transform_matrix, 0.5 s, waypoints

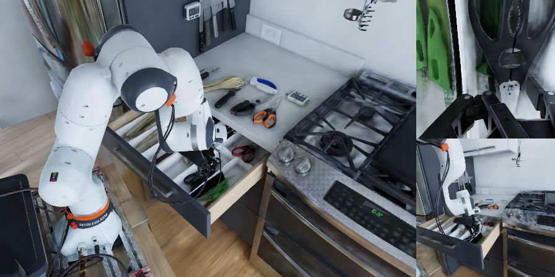R 449 58 -128, 11 -8 -99, -25 96 -10, 42. Camera 33 -660 873, 35 61 -71, 87 -50 0
matrix: -0.963 -0.247 0.107 0.449 -0.256 0.964 -0.076 0.058 -0.084 -0.101 -0.991 -0.128; gripper: 0.042

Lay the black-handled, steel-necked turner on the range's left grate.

matrix: -0.964 -0.243 0.106 0.448 -0.251 0.965 -0.073 0.061 -0.085 -0.097 -0.992 -0.073
